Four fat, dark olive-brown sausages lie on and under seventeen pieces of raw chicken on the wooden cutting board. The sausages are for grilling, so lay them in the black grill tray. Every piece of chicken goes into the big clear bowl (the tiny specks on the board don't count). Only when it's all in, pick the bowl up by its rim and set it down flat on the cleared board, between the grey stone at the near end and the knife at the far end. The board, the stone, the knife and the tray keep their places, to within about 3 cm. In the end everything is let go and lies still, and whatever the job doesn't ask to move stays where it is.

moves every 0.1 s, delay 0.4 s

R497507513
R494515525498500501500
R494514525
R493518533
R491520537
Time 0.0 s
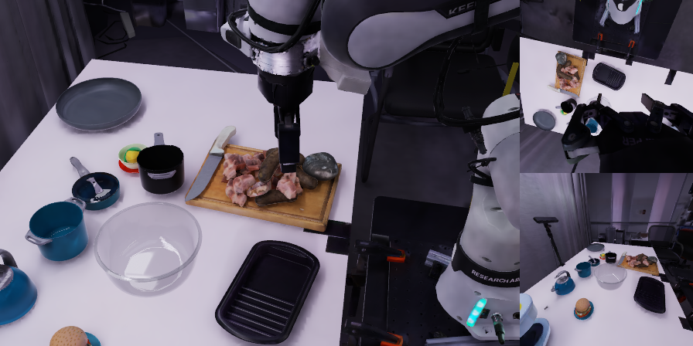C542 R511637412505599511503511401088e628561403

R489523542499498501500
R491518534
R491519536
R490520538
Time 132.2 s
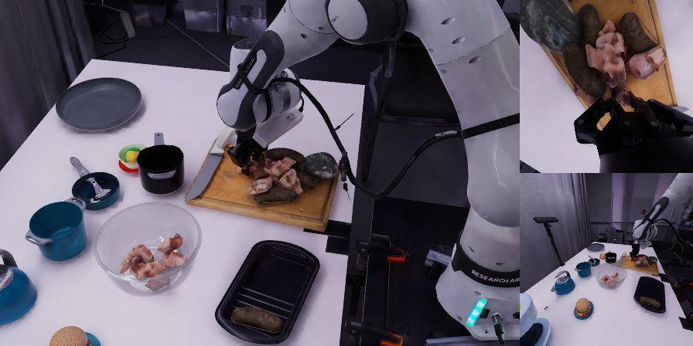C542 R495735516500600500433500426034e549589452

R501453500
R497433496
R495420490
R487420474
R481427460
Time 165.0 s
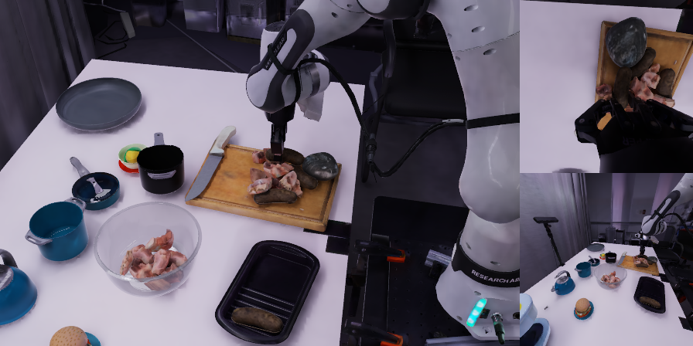C542 R512729522501600499486500401030e560582454

hold
hold
hold
R501493499
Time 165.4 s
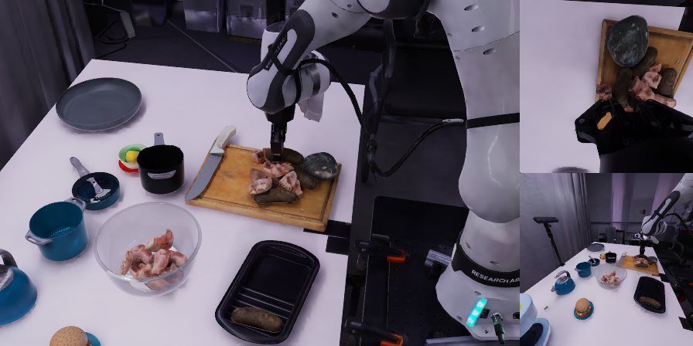C542 R512729523500600500486500401030e560581454

R501485499
R501470497
R500454494
R500443480
R502437465
R504444452
R507454444
R510466448500502497490
R512473448500502497490
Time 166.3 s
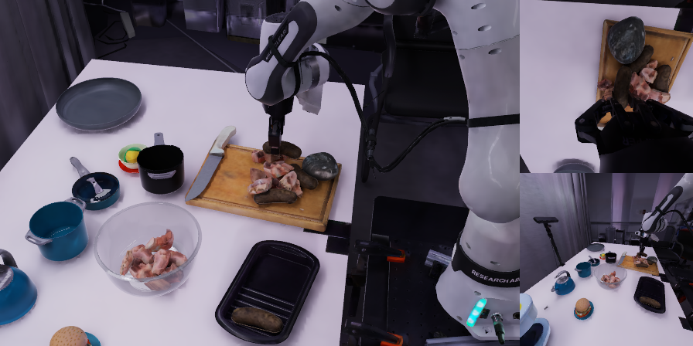C542 R510720522498600501487500401030e562577450

R512477451500502497490
R510479455500502498490
R509481467
R508482472
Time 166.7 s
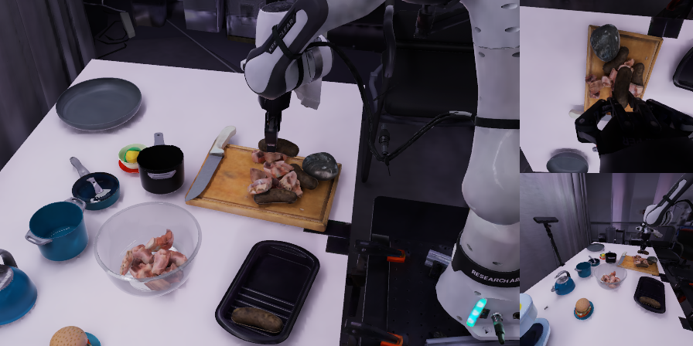C542 R508712508498600500488499401030e567570442

R508483477502502499490
R507484478502502499490
R506485480502502499490
R505485482502502499490
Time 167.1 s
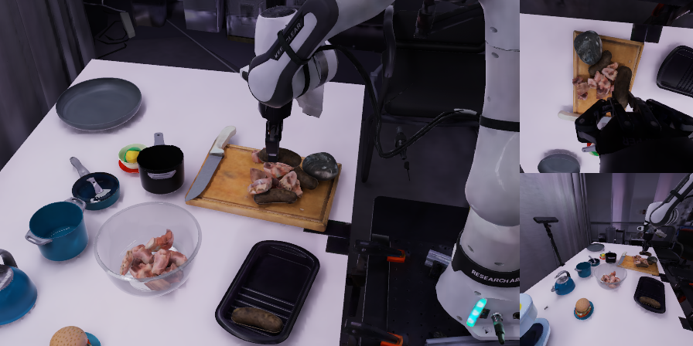C542 R509710498499600498488498401030e570566436

R505486484502502499490
R505486485502502499490
R505486486502502499490
R505486486502502499490
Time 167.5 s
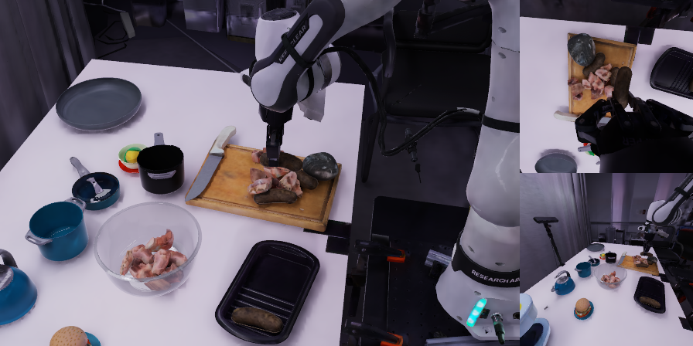C542 R509709493499600498488498401030e571565434

R506487489
R506487492
R506488494
R506488496
